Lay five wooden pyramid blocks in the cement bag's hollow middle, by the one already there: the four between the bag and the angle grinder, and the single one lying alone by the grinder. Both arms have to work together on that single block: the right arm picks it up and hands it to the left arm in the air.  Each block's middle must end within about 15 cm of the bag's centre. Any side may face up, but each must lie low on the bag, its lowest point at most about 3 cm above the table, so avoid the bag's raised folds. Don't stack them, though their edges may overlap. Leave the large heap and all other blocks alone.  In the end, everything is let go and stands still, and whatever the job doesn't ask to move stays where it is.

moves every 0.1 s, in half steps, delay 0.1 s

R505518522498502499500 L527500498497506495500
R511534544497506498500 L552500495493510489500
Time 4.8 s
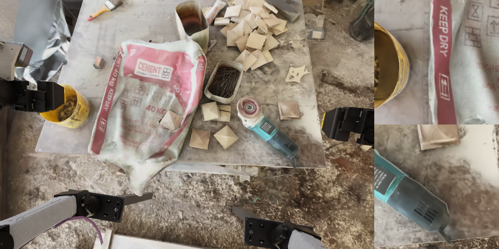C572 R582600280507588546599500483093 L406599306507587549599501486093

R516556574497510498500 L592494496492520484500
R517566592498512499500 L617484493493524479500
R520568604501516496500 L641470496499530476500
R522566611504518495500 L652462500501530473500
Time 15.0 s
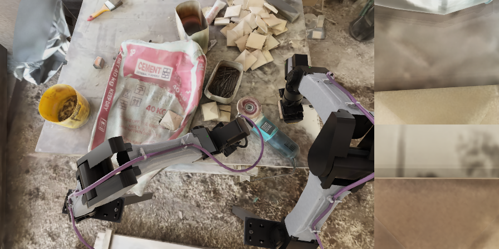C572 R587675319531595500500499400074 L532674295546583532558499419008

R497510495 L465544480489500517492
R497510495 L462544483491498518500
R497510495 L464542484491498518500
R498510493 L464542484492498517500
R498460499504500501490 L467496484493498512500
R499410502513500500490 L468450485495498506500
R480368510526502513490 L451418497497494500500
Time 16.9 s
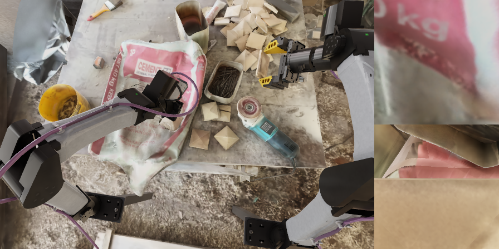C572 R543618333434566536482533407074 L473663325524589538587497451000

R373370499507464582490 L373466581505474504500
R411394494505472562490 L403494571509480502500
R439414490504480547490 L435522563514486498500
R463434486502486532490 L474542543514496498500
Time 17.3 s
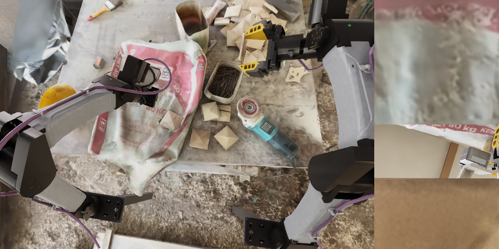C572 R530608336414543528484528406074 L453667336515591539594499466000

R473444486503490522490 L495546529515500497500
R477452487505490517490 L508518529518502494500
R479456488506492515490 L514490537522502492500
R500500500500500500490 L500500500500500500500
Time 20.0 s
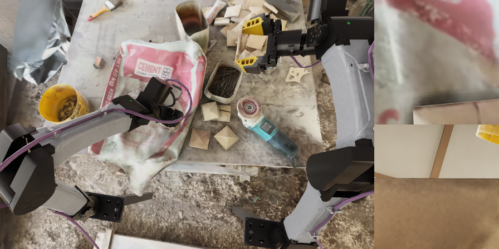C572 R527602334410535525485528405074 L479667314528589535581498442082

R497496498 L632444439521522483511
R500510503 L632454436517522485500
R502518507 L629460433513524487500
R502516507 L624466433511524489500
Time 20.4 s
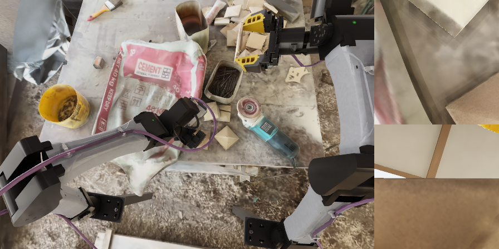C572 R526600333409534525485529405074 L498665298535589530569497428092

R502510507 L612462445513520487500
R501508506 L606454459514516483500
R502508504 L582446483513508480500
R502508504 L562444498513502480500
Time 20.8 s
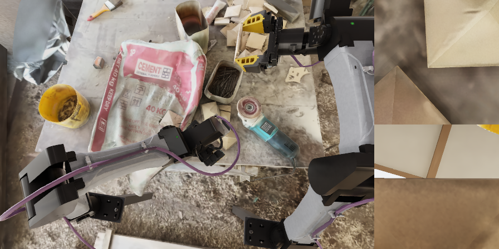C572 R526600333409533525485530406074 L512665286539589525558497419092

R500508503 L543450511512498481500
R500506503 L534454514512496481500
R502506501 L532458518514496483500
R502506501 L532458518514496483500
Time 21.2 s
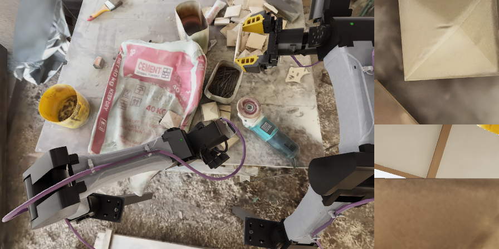C572 R526600333409533525485529406074 L514664286540588525557497418092

R502506501 L530458516512496484500
R502506501 L532458518512496481500
R502504501 L530460516511496483500
R502504501 L528462517510496485500
R502504501 L524466514510496485500
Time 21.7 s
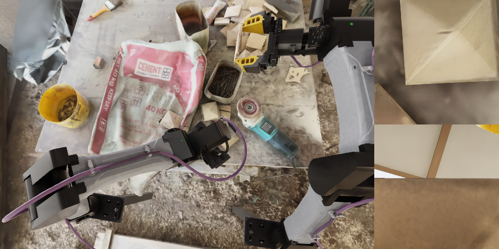C572 R526600333409533525485529406074 L515662287541587527558498419092

R502504501 L520472510507498488500
R502504501 L512480504505500491500
R502504501 L506486502
R502504501 L502488501
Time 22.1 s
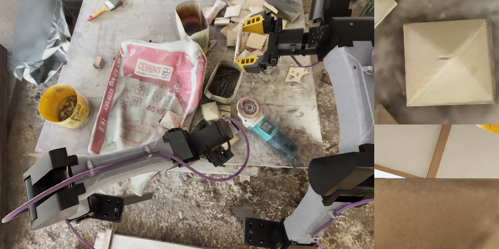C572 R526600333409533525485529406074 L518660288545584530559497419092

L498490499
L497492498
L497496498
L497502498
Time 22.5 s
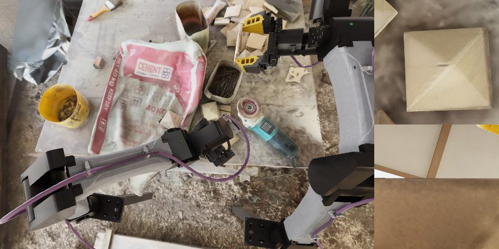C572 R526600333409533525485529406074 L518658288547583531559497419092

L497508498
L495508496
L496508499
L497508498
L497508498
L497508498
L496508499
L496508499
L497506498
L498504499
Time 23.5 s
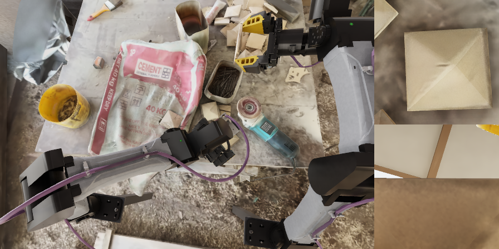C572 R526600333409534525485529406074 L518658288546583531559497419092

L498504499
L498504499
L512518504499498502500
L527532511498496503500
L542554515498496506500
L552574518497494508500
L549578516497494508500
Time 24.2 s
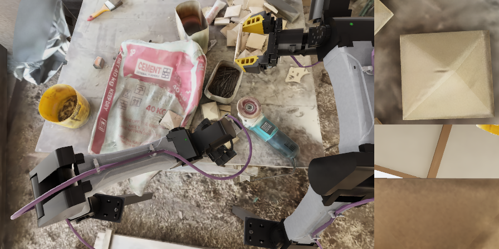C572 R526600333409534525485529406074 L521664289544585529559497419092

L542572515497494508500
L536556518499494504500
L532548518500494503500
L523544513500494503500
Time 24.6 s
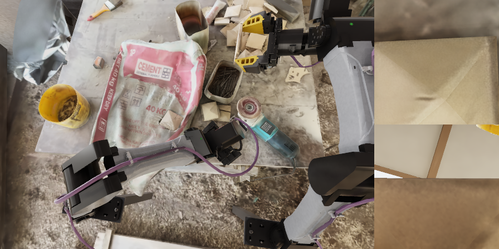C572 R526600333409534525485529406074 L525674290540587528560498420092

L517544511499496504500
L514534508
L514522508
L509518507
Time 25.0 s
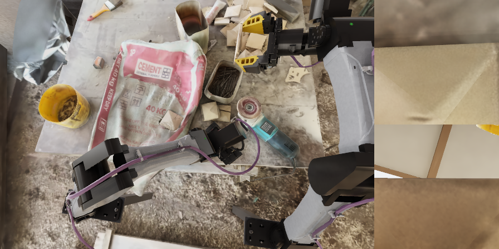C572 R526600333409534525485529406074 L526677290539588527560498420092

L509518507
L509518507
L509518507
L506518505
L499518502
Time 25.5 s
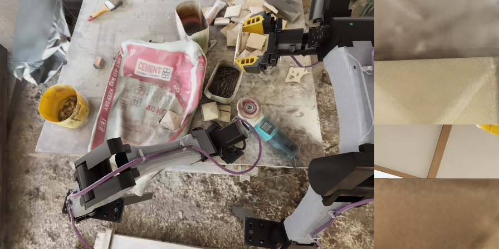C572 R526600333409534525485529406074 L528677292540587529561498421092

L494518498
L491518495
L491516495496498505500
L491516495496500505500
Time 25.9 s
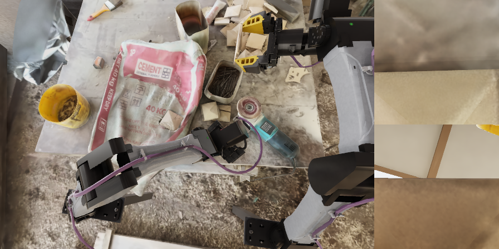C572 R526601333409534525485529406074 L528677292540587529561499421092

L489518494496500505500
L491516493496500505500
L491516493496500505460
L491516493496500505460
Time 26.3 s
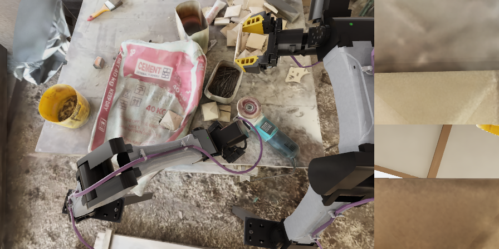C572 R526601333409534525485529406074 L529677293540587530562499421073

L488516493497500508460
L488516493497500508460
L488516493497500508460
L488516493497500508460
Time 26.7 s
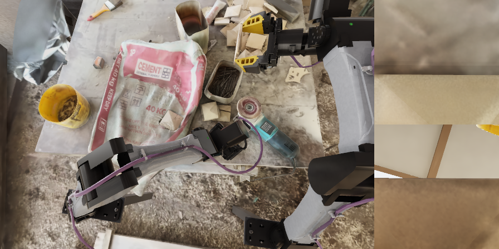C572 R526601333409534525485529406074 L529677293540586530562499421070

L488516493497500508490
L488516493497500508490
L488516493497500508490
L488516493497500508490
L488516493497500508490
L488516493497500508490
L488516493497502508490
L488516493495500506490
L491470493499500502490
L491426495501500496490
L478388518507496485490
L464348543514490473490
L426346569517484472490
L398354598517478472490
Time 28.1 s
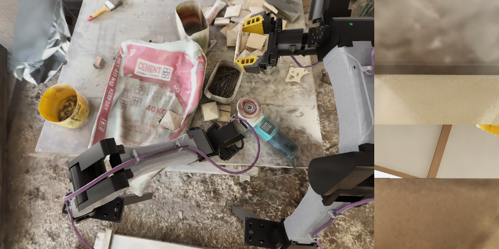C572 R526601333409534525485529406074 L522671294540586532564498423071

L382382611515474474490
L380406607513476477490
L384416599516480480490
L388414597519482479490
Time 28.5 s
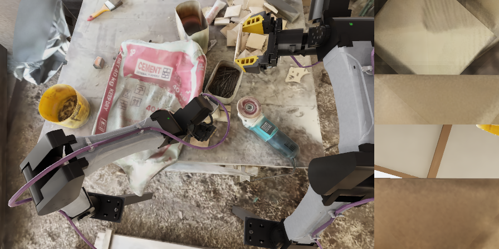C572 R526601333409534525485529406074 L498666310535585539578497437071

L387408602523480480490
L383406606525480481490
L382408608526480483490
L380412607527480485490
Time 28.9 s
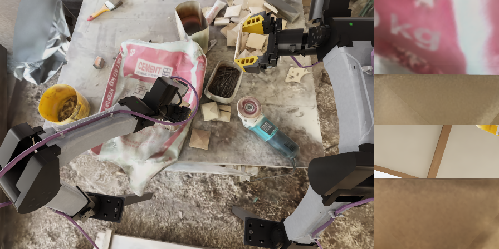C572 R526601333409534525485529406074 L475663326529584545587496452071

L384440602521480493490
L391468600516480500490
L427496570509488502490
L461522546500496503490
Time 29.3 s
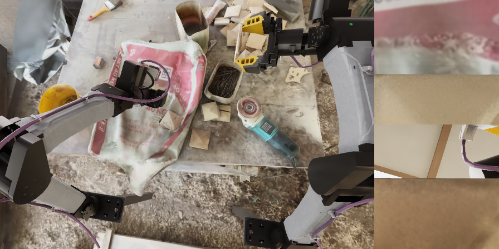C572 R526601333409534525485529406074 L454665339519585549594498467071

L490522525500504503490
L504510521503506500490
L510490523507506498490
L510484523508506496490
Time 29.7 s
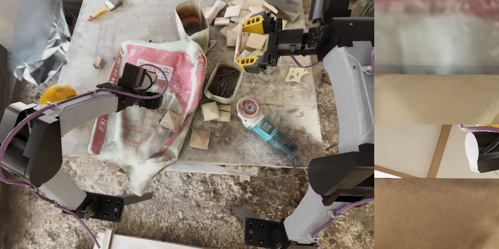C572 R526601333409534525485529405074 L451675338515589542595499468071

L508490519507506498490
L504496514504506498490
L504496511504506498490
L504494508504506498490
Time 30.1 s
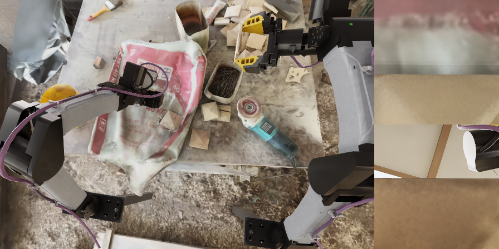C572 R526601333409534525485529405074 L452675339516589543595499468071

L502494507503506500490
L502494504503506500490
L502494504503506500490
L502494504503506500490
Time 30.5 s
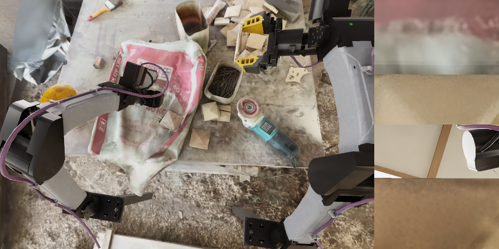C572 R526601333409534525485529405074 L452675340516588544595499468071

L500494503503506500490
L500494503503506500490
L500494503502506501490
L500494503502506501514
L502494501501506498511
L502494501501504498510
L499486504
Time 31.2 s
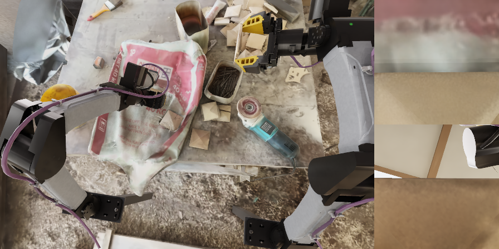C572 R526601333409534525485529405074 L452676340516589543594500465082

L499486504
L499486504
L501448511512498494500
L504412518520498490500
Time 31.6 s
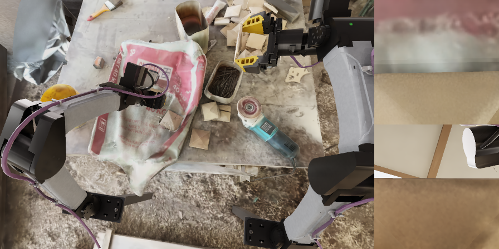C572 R526601333409534525485529405074 L452676339517589543593500464082

L528378522528494471500
L552354521534490453500
L585354518530488427512
L612360519525488407512
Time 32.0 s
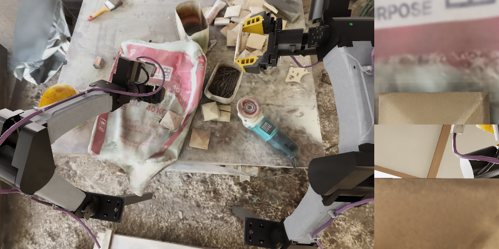C572 R526601333409534525485529405074 L457661342529580553594489467087

L629362517517492394506
L639354510512498387500
L643350506505506384500
L644350501500514383500
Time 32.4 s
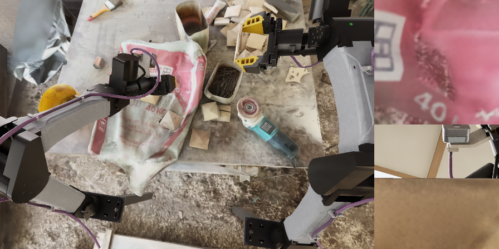C572 R526601333409534525485529405074 L474648344558558556580448471092

L640334490495526384500
L637328478491538389500
L628328463486550398500
L621318453489556405500
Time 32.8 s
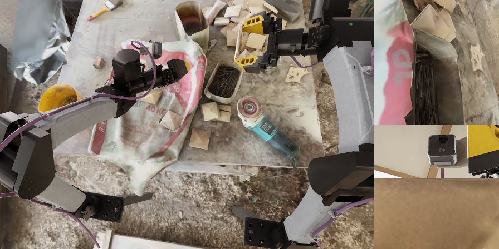C572 R526601333409534525485529405074 L493631343586525545541413471092

L599330448492558420500
L579352445494556434500
L553388455496544453500
L536418464498534468500
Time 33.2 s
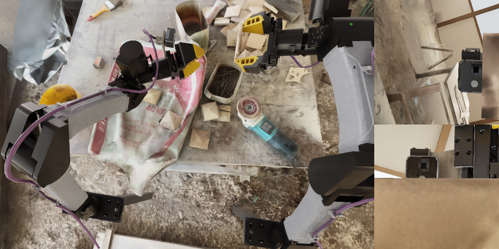C572 R526601333409534525485529405074 L506613338597497522503404473092

L521442473499522479500
L518456481504514485500
L514464486504508488500
L513468490507504491500
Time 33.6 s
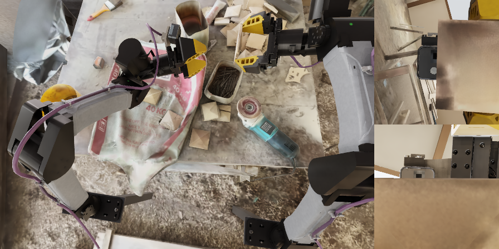C572 R526601333409534525485529405074 L507610335599492515496403477092

L513470493507504491500
L513472493507504491500
L512474494508502493500
L507482495507502495500
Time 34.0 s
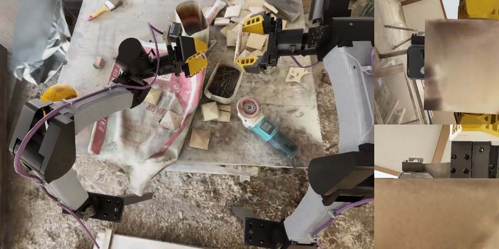C572 R526601333409534525485529405074 L509607334599489513492404475092

L503490500
L499496502
hold
L499504502
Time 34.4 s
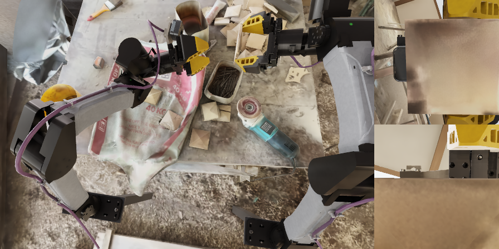C572 R526601333409534525485529405074 L509605334598487512491404472092

L500506503
L500506503
L499504502
hold
hold
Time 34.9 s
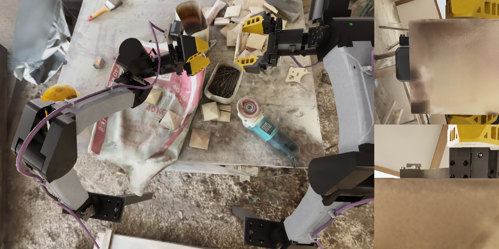C572 R526601333409534525485529405074 L509606334598487512491404473092

hold
L519498502498492503500
L540494504496486505500
L558486500498484503500
L568480500498482503500
L553484501500486503500
L536492506500488503500
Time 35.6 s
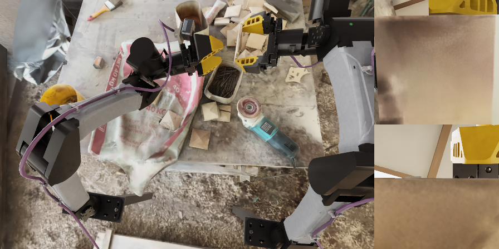C572 R526601333409534525485529405074 L520600330598485514490405471092

R485498496500496500490 L516508512496488505500
R471500492500492500490 L506518518495490506500
R457498487500490500490 L503520515495492506500
R447496484500486500490 L503518512496492505500
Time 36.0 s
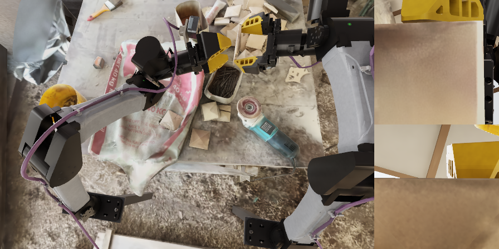C572 R524601333409534523487528405074 L521599331598485516490405471092

R457494487503488500490 L503516512496492505500
R469492491503492500490 L504516511496494505500
R472490491504492501490 L504514508499496504500
R475486490504492501490 L505510504
